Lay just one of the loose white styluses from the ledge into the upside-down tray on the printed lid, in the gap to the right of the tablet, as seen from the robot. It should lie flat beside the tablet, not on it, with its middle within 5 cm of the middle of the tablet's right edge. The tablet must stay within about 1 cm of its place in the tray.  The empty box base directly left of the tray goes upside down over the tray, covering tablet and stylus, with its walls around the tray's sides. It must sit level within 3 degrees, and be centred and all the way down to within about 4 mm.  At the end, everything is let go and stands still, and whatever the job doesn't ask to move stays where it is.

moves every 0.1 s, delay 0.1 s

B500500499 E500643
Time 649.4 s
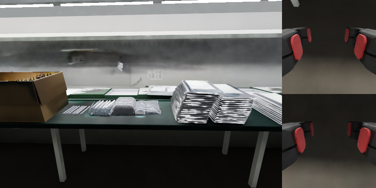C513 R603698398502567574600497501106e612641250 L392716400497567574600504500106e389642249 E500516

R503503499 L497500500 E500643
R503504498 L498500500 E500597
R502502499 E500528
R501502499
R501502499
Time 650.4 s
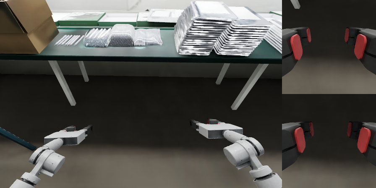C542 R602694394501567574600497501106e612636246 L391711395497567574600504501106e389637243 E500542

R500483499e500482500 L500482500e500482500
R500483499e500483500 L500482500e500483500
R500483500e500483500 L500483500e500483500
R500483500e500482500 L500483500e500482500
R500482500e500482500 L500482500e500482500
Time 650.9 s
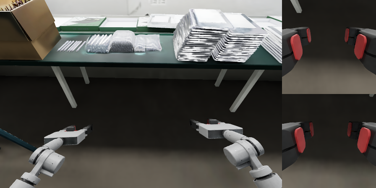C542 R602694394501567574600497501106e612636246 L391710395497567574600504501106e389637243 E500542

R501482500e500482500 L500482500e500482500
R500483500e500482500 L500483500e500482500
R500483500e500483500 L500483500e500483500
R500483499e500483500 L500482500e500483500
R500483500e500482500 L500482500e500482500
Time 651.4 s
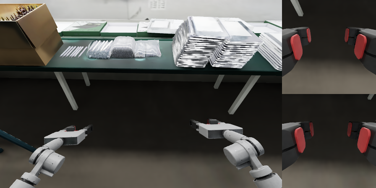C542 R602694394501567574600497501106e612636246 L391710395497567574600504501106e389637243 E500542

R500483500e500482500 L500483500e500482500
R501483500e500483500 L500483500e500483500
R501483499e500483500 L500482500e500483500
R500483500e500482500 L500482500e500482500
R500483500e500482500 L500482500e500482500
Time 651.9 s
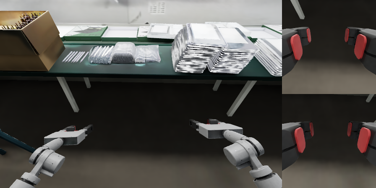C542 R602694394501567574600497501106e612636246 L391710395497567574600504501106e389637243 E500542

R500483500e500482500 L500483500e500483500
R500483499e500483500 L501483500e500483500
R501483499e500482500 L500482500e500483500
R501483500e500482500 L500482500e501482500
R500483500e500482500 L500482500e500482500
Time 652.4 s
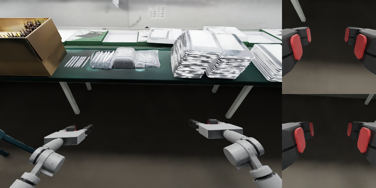C542 R602694394501567574600497501106e612636246 L391710395497567574600503501106e389637243 E500542

R500483500e500483500 L500483500e500483500
R500483500e500483500 L500483500e500483500
R500483500e500482500 L500482500e500482500
R500483499e500482500 L500482500e500482500
R501483499e500483499 L501482500e500483500
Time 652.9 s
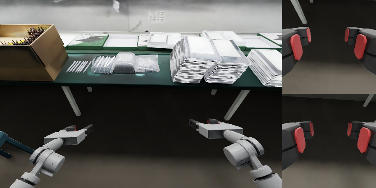C542 R602694394501567574600497501106e612636246 L391710395497567574600503501106e389637243 E500542

R501483500e500483500 L500483500e500483500
R500483500e500482500 L500483500e500482500
R500482500e500482500 L500482500e500482500
R500483500e500482500 L500482500e500482500
R500483500e500483500 L500483500e500483500
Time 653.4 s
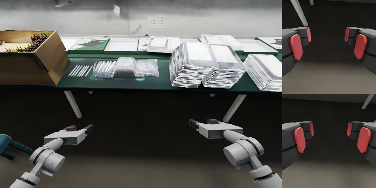C542 R602694394501567574600497501106e612636246 L391710395497567574600503501106e389637243 E500542

R500482499e500483500 L500483500e501483500
R501483499e500482499 L500482500e501482500
R501483500e500482500 L501482500e500482500
R500483500e500482500 L500483500e500482500
R500483500e500483500 L500483500e500483500
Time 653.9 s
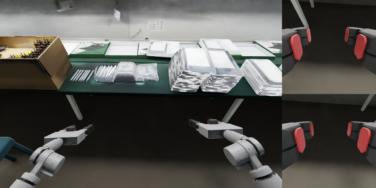C542 R602693394501567574600497501106e612636246 L390710395497567574600504501106e389637243 E500542

R500483500e500483500 L500482500e500483500
R500483500e500482500 L500483500e500483500
R500484500e500483500 L500483500e500483500
R500490500e500490500 L500490500e500490500
R500497499e500497500 L500497500e500497500
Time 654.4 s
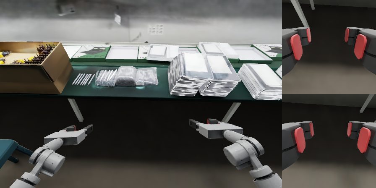C542 R602693394501567574600497501106e612636246 L391710395497567574600504501106e389638243 E500542

Re500500499 Le500500500
Re500500500 Le500500500
Re500500500 Le500500500
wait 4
R497492499498499503500 L502492500499501500500
R494485497497498506500 L503484500
R487473494495496512500e538487521 L504471500497502500500
R483461493493495516500e549480531 L508460500496503500500
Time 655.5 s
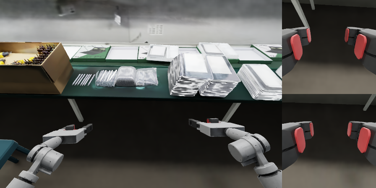C542 R599690393494570571600504504106e616634250 L391706394497568573600503501106e387637246 E500542

R480454490490494518500 L509453500495504500500
R478448490489493520500 L510447500494505500500
R472448488490493521500e536469536 L510443502494505500500
R469448488491494521500e534468529 L511443502495504500500
R468452485491494520500 L511443502496504500500
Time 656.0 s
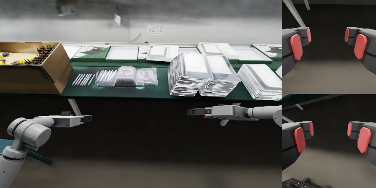C542 R588664388461573556591540511106e636622269 L396679395503575566600503492106e381631264 E500542

R466453485491494520500 L511443502497504500500
R463455483491494519500 L511443502499504500500
R462457482491494518500 L512444503500504500500
R461459482492494518500e501487516 L512444503501504500500
R460460481492494518500e499490513 L512444503502504499500e512473533
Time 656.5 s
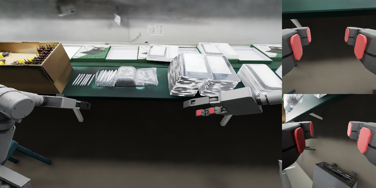C542 R569642378432563538570570510106e639612281 L401649396507577563599503485106e381619286 E500542

R460461481492494517500 L512443509504504499500e513473530
R459462480492494517500 L513445513504503499500
R459462480492494517500 L508460530507502499500
R459462480492494517500 L505472546510502499500
R463466483493495516500 L502485553511501498500
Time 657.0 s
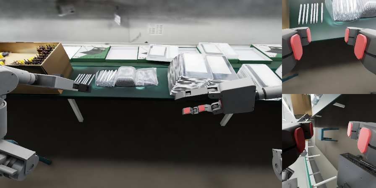C542 R548622367412542521544590503106e636610287 L408623406513570570598503479106e384607299 E500542

R468471485493496514500 L501491556512500498500
R478479489495497509500 L500494557512500498500
R485486492497498506500 L500495556511500498500
R492493496499499503500 L500497549509500498500
R498498499 L500496543509500498500
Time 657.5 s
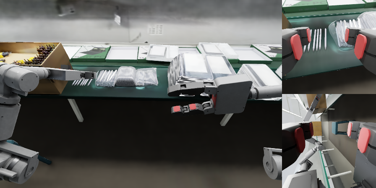C542 R535610361404527512527596497106e630612289 L408619435515554582598504479106e384609297 E500542

L500497531507500499500
L501496520505500500500
L500498510
L500498503
hold
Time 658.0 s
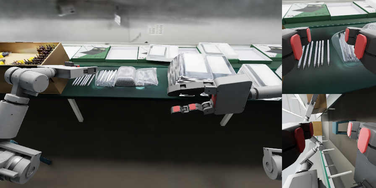C542 R535610361404526512526596497106e630612289 L408618447516546587598504480106e385609297 E500542

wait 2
L501501502498497495500
L501501503497495490500
L501501506496490483500
L502501509495486478500
L503501512494483471500
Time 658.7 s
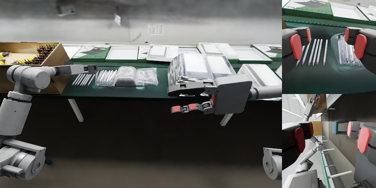C542 R535610361404526512526596497106e630612288 L408619449515548586598484491106e390608299 E500542

L503502513492480466500
L503501514492479465500
L504502514492479464500e515481511
L504501514492480465500e508480511
L503502514492480466500
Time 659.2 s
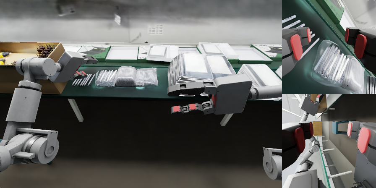C542 R535610361404526512526596497106e630612288 L409622456514551585566431531106e403600304 E500542

L503501512494483472500
L503503510495487477500
L501511507497493487500e491498502
L501518503499498496500e486508498
L501515492
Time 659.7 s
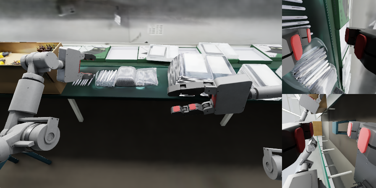C542 R535610361404526512526596497106e630612288 L411624462516552584524416548106e405595307 E500542

L497511483
L495508472
L494508463e494532479
L494507461e489532477
L494506461
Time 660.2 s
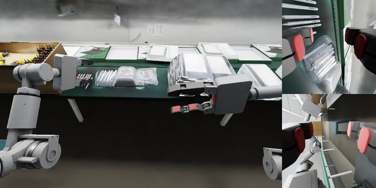C542 R535610361404526512526596497106e630612288 L409627449516551584523415547106e404607300 E500542

L495507461
L495507462
L496505472e486517483
L497504480e481513487
L500503490
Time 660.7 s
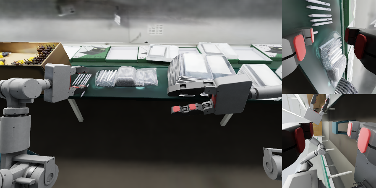C542 R535610361404526512526596497106e630612288 L406630432516551584523415547106e401618289 E500542

L499503497
hold
hold
L499502493
L498503487499499501500
L499495491
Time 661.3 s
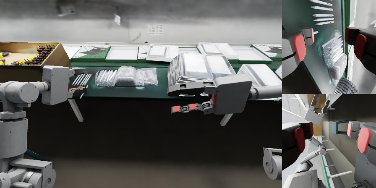C542 R535610361404526512526596497106e630612288 L405630428516552584523415548105e398620288 E500542

L500485496e490495506
L499486493500508509500e475493508
L497491488500515518500
L496498484499522526500
L494505481498526531500
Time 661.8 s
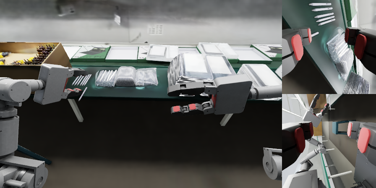C542 R535610361404526512526596497106e630612288 L405628422518557580546423544106e389617290 E500542

L494506480499527533500
L495506479499528533500
L495514478498528533500
L496521478498527532500
L495524481499523527500
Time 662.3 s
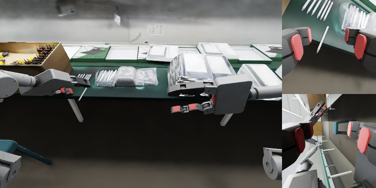C542 R535610361404526512526596497106e630612288 L402633412517570569595470507106e369607293 E500542

L496524483499519523500
L497518488499513516500e496501497
L498512493499509510500e499502498
L499506496500504505500
L500501499
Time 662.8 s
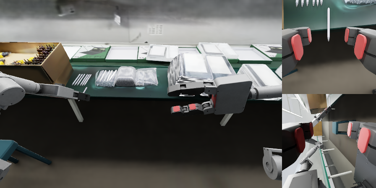C542 R535610361404526512526596497106e630612288 L401642405511576564598502481106e364605292 E500542

hold
hold
hold
L501501503
L501504507
L501504508
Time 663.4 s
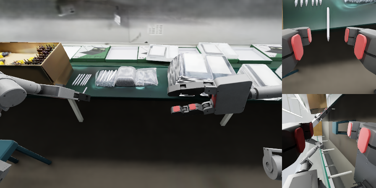C542 R535610361404526512526596497106e630612288 L401643405511576564598503480106e364606291 E500542

L502503507500501499500
L502505505500501499460
L501504505501500500460
L500505505500500500460
L501505505500500500460
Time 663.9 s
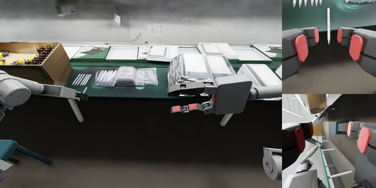C542 R535610361404526512526596497106e630612288 L401646408511576564598503480046e364606292 E500542

L501503503500500500482
L501502502500500500487
hold
hold
L500491500
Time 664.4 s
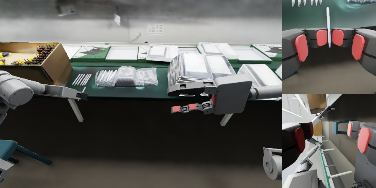C542 R535610361404526512526596497106e630612288 L401647410511576564598502480002e364606292 E500542

L500483500
L501470500
L503460499
L516458494498500500498
L528461489497500500498
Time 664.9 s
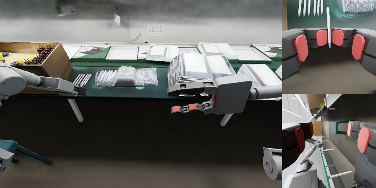C542 R535610361404526512526596497106e630612288 L402634409511577563598502480002e367599298 E500542

L541467485496501501498e534474528
L547474482495501501498e541474527
L551483478495501499498
L552493474495501498498
L550500472495502498498
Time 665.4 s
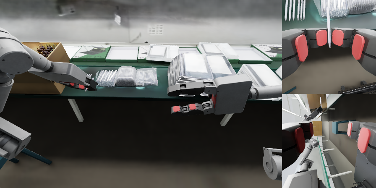C542 R535610361404526512526596497106e630612288 L426620400512581557598500479002e383587311 E500542

L550505471495502497498
L549510470495502497498
L547513470495502497498
L547514469495503496498
L547514469496503496498
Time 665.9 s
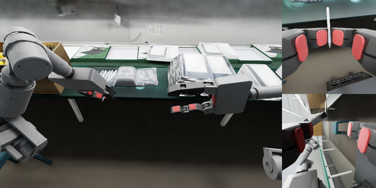C542 R535610361404526512526596497106e630612288 L452625384519586548597493475002e399587312 E500542

L547515470496502497498
L548515469495502496498
L542512473496502496498e508499500
L537511476497502497498e502496502
L525508483497502498498
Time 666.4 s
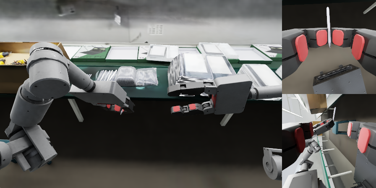C542 R535610361404526512526596497106e630612288 L476633368527588540595484472002e409591310 E500542

L517505489
L509502494
L502500499e496496503
Le494495503
hold
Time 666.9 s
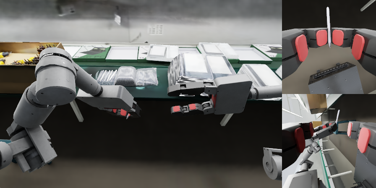C542 R535610361404526512526596497106e630612288 L483635364529588538594482471002e410590310 E500542

hold
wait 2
R500493500e500493500 L500493500e500492500
R500486500e500486500 L500486500e500485500
R500482500e500482500 L500482500e500482500
R499482500e498480499 L500483499e500482498
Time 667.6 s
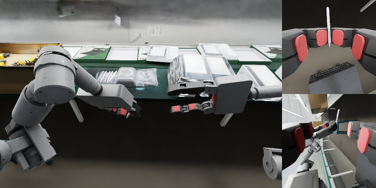C542 R535609361404526512525597496106e630612289 L483634364528588538594482471002e410589311 E500542

R500482500e499479499 L500482500e500481498
R500482500e499481500 L500482500e500481499
R500483500e500482500 L500483500e500482500
R500483500e500482500 L500483500e500482500
R500482500e500482500 L500483500e500482500
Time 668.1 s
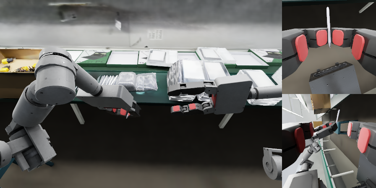C542 R535609361404526512526597497106e630612288 L482635364528588538594482471002e410590311 E500542

R500483500e500482501 L500483500e500482500
R500483500e500483501 L500482500e500482500
R500482500e500482501 L500482500e500482500
R500483501e499480499 L500483500e500482499
R500482500e499479499 L500482500e500481499
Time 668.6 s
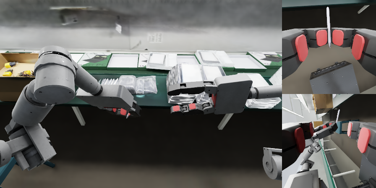C542 R534609361404526512526597497106e630612289 L483634364528588538594482471002e410589311 E500542

R500482500e500481500 L500482500e500482500
R500483500e500482500 L500483500e500482500
R500482500e500482500 L500483500e500482500
R500482500e500482500 L500482500e500482500
R500482500e500483500 L500482500e501482500
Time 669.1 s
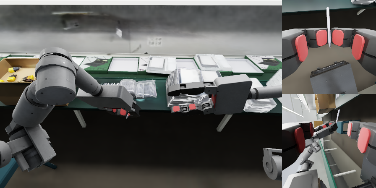C542 R535609361404526512526597497106e630612288 L482635364528588538594482472002e410590311 E500542

R500482500e500483500 L500483500e500482500
R500484500e499481499 L500484500e500482499
R500482500e499480499 L499482500e500481499
R500489500e499488500 L500489500e501488500
R500497500e498494499 L500498499e500496498
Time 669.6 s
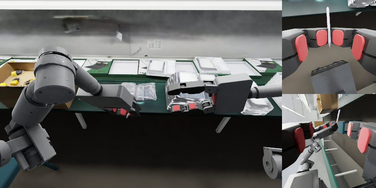C542 R534608361404526512526597497106e630612289 L483634364528588538594482471002e410589311 E500542

Re499497500 Le500498499
Re500500500 Le501499500
Re500500500 Le501499500
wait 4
B504498500
B509495500
B513493501
B516490501
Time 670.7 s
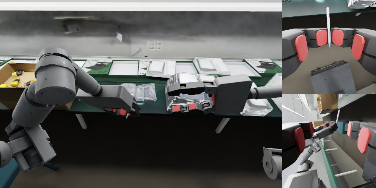C542 R535609361404526512526597497106e630612289 L482635364528588538594482472002e410590311 E500542

B517489501
B517489501
B517489501
B517489501
B517489501
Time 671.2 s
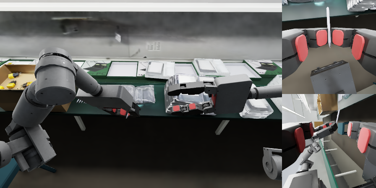C542 R535609361404526512526597497106e630612289 L482635364528588538594482472002e410590311 E500542

B517489501
B517489501
B517489501
B517489502
B517489502
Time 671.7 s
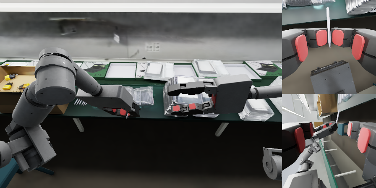C542 R535609361404526512526597497106e630612289 L482635364528588538594482472002e410590311 E500542

B517489502
B517489501
B517489501
B517489502
B517489502
